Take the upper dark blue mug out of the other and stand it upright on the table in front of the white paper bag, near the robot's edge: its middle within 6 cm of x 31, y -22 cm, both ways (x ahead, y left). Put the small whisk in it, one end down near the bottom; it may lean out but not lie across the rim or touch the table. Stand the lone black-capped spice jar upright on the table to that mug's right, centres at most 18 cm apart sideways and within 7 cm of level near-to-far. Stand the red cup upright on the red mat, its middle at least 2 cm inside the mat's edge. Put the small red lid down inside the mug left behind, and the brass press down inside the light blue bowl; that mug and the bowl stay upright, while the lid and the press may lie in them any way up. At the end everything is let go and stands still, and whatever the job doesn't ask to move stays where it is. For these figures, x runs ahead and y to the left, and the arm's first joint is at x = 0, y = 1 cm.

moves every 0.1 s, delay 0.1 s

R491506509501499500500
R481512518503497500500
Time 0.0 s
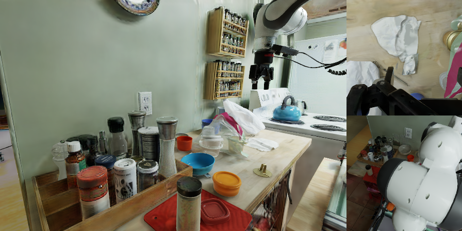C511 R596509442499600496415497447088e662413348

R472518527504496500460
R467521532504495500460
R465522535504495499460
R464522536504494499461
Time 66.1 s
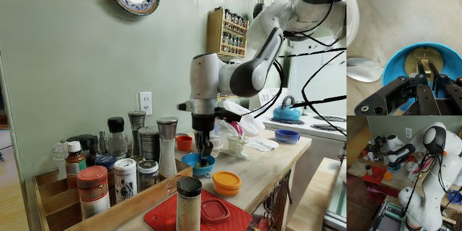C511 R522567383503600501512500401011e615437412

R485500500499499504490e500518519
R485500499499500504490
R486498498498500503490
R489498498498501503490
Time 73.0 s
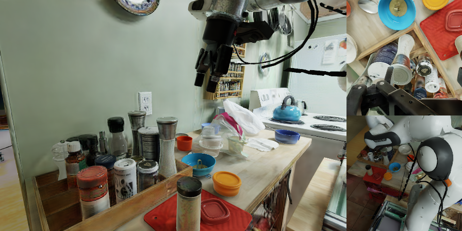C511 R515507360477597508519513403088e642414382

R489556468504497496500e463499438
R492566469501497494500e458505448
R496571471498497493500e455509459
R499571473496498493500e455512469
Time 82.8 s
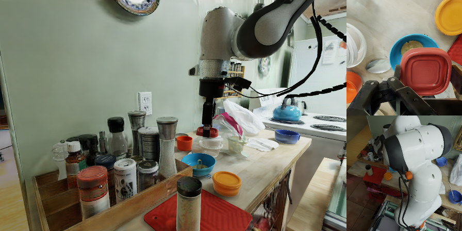C511 R524540380496600503471502404069e628414366

R504493549505518502490
R504493549505518502490
R504493549504518501490
R503492550504518501490
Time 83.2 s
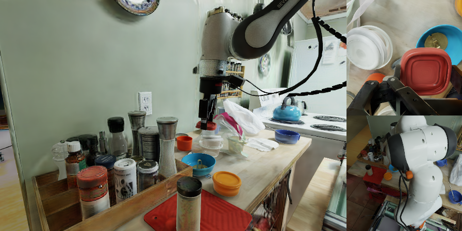C511 R526538393496600505456503410069e630413368

R502491551505518501490
R500490551505518501490
R500489551505518501490
R500488551505518501490
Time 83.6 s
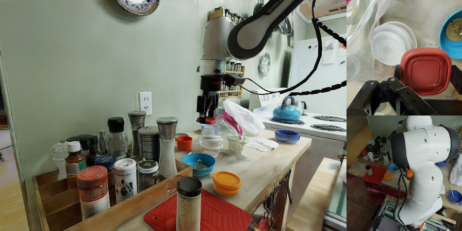C511 R529536407495600507442503419069e631413370

R500489552505518501490
R500489552505518500490
R500489553505518500490
R500490553505518499490
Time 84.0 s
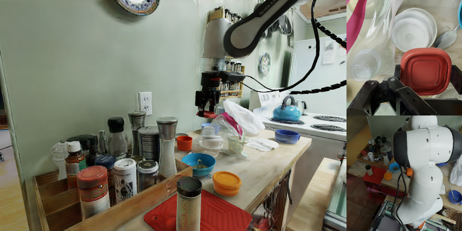C511 R531532422494599509428502431069e631413372

R499491554506518499490
R499493555506518499490
R499495556506518499490
R499496557505518499490
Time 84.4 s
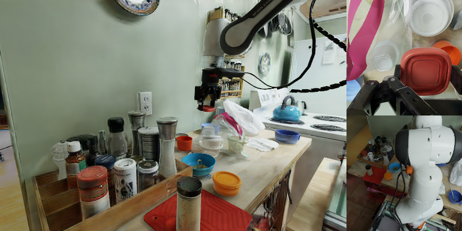C511 R534529435494599511418501443069e631414374

R499496557505519498490
R500497557505519498490
R499498556505519499490
R500500555504519499490
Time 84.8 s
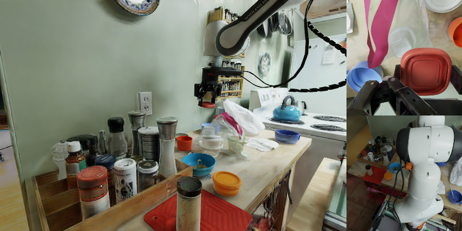C511 R536526449495599514410501457069e629414376

R501502555504519499490
R501505554503519499490
R502508554503519499490
R503513553503519499490
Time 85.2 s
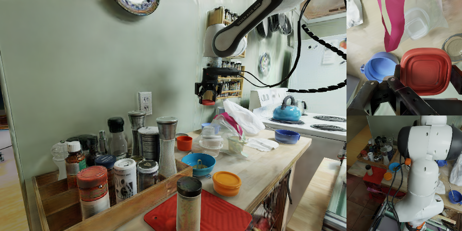C511 R540525463496599516404501473069e625416379

R504518552504519499490
R505524549504519499490
R505528548504519500490
R505532546505518501490
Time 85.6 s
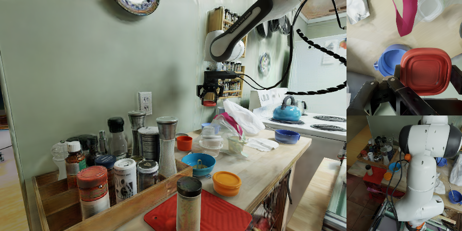C511 R544528473499599517401501487069e621418382

R505535545505517501490
R505539542505512500490
R505541540505508500490
R499531532505505500490
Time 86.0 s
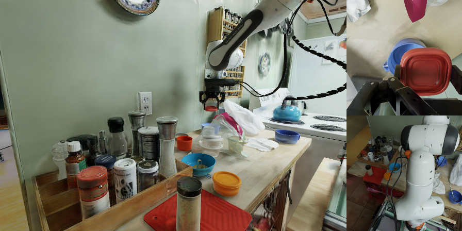C511 R550537482501599517400500502069e615422386

R498531528505503500490
R497528524504501500490
R497528523504500500490
R495522520503499500490
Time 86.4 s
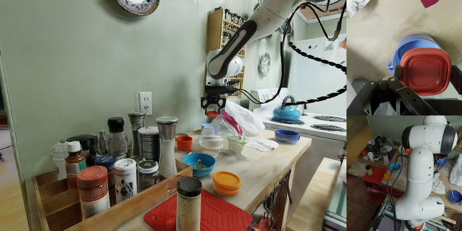C511 R553546488502598518400501507069e610426390

R494521519503499500490
R492519517503499500490
R492519516504499500490
R492518515504498500490
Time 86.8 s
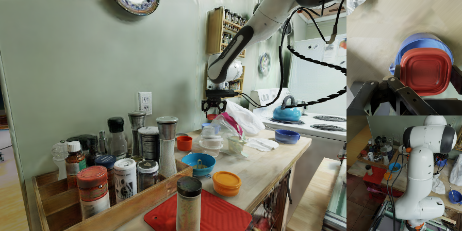C511 R555550490502598518400501508069e608428392

R492518515504498501490
R492517514503498501490
R493517514503499501490
R493516514503499500490
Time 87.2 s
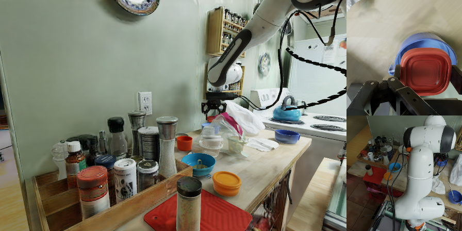C511 R555554491502598518400501507069e607429393

R492513513503499500490
R491511512503499500490
R490508512503499500490
R490507512503499501490
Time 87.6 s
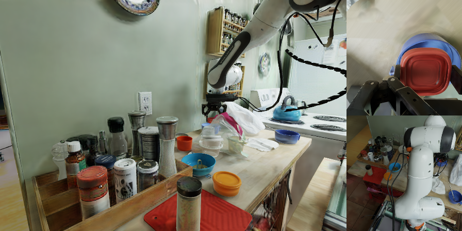C511 R556556492502598518400501508069e606430394

R490507512503499501490
R490507511503498500490
R492507510503499500490
R494506507
